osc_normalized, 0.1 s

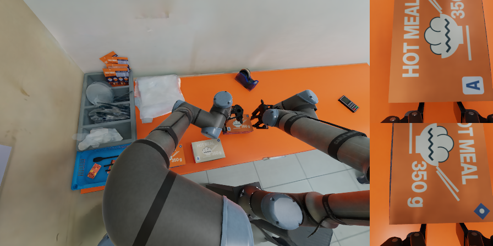R 418 -446 52, 3 34 -94, 100 -9 0, 41. L 432 -257 54, -3 -34 -94, -100 9 0, 40. Camera 190 88 777, 37 -15 -92, -18 -98 9

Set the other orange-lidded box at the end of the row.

[-0.024, -0.001, -0.003, 0.002, -0.001, 0.005, 0.08, -0.027, -0.002, -0.001, 0.000, 0.000, 0.000, 0.08]
